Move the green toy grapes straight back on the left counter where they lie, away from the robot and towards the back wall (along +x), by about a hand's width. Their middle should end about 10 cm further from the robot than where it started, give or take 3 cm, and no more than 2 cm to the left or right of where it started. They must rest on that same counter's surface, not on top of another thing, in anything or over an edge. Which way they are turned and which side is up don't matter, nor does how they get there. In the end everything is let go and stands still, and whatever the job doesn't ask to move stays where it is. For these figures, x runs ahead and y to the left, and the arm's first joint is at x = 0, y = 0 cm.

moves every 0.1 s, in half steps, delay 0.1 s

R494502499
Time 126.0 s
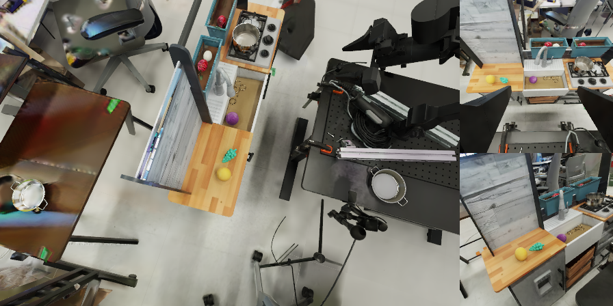C577 R580630342428565524531500595087

R477508498500496498500
R456516497500490498500
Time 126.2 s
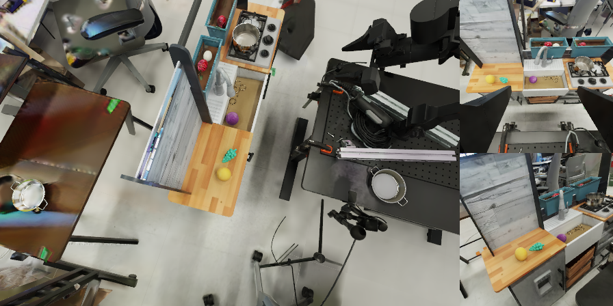C577 R578631342428565524531499595087

R433526493502486498500
R414540489502482498500
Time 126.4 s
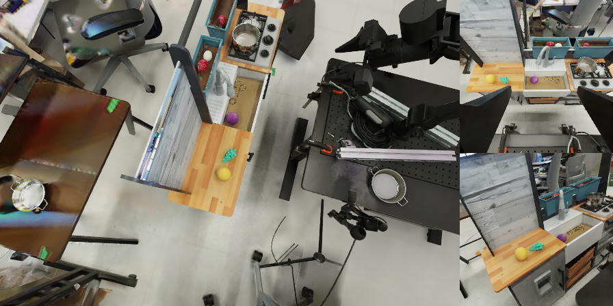C577 R574633342428566522528499596087

R401552483500480498500
R391568477500478498500
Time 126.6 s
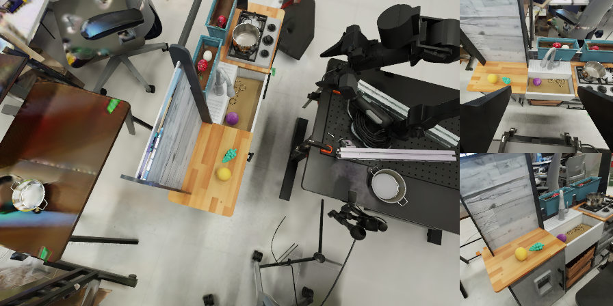C577 R563639340427567516520499598087

R384584471501474496500
R382598463501472496500
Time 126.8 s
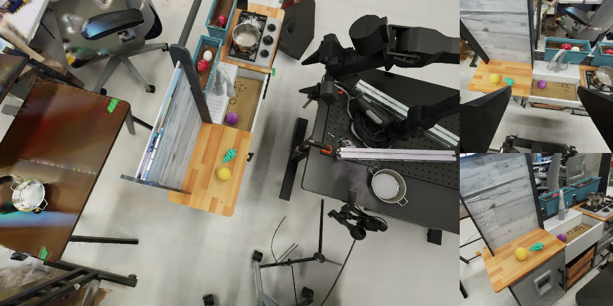C577 R551647337427568510512498599087

R385612456499470496500
R392628450500470498500
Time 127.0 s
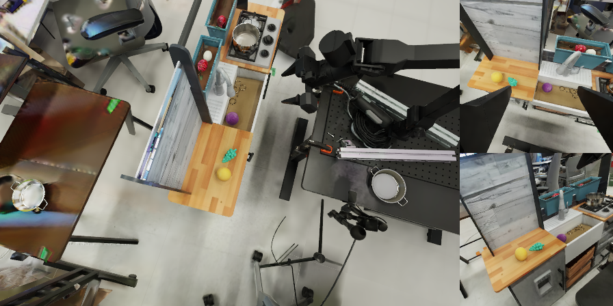C577 R540659333428569502502499600087

R403638444502470498500
R416644437502472498500
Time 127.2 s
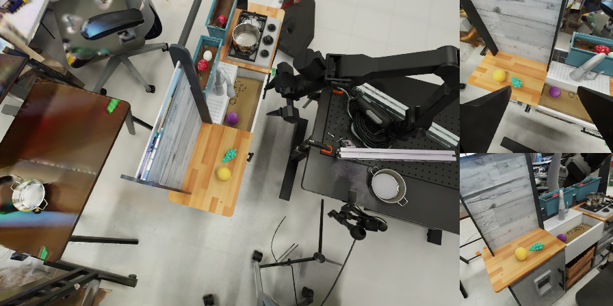C577 R530673328429570495491499600087

R432646436500472498500
R448644437500474498500
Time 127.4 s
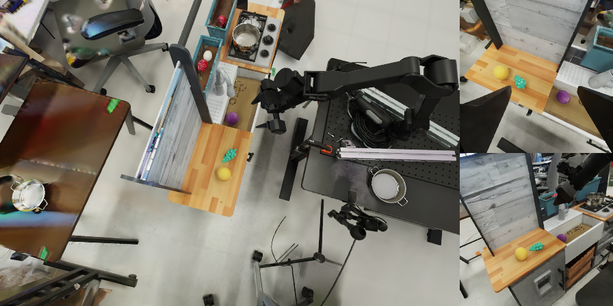C577 R523689321431571488482499598087

R463638440500476498500
R476626444500478500500
